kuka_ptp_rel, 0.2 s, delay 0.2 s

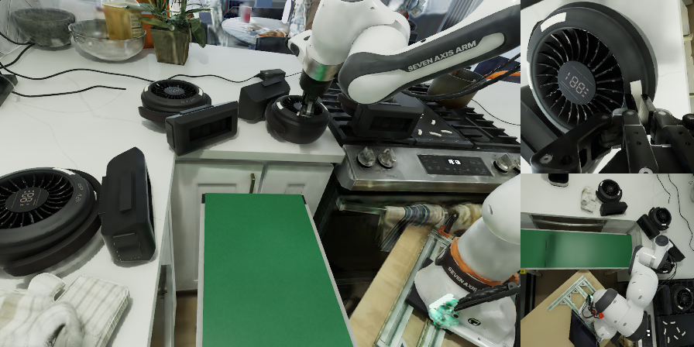R joints -22 -14 27 -138 -24 138 -14, 521 -9 136, 25 -36 -90, -52 73 -44, 11. Camera 180 637 486, 44 -64 -63, -74 -66 15

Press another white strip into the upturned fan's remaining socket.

PTP_REL {A1 -0.31, A2 0.68, A3 0.08, A4 -0.10, A5 -0.72, A6 0.66, A7 0.50}
GRIP(0.0)
